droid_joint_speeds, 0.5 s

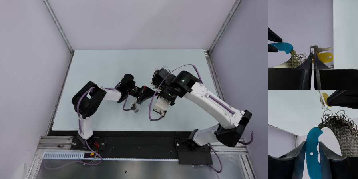R joints 49 80 89 -85 16 -105, 236 -152 263, 37 -2 -93, 43 89 15, 27. L joints -38 112 53 44 75 109, 252 -90 167, -41 -91 -6, 11 2 -99, 2. Camera -171 14 939, 51 2 -86, 2 -100 -2

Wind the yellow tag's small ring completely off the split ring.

[-0.39, 0.13, 0.21, 0.07, -0.54, 0.13, 1.00, 0.28, -0.14, 0.04, -0.75, -0.07, -0.05, 1.00]
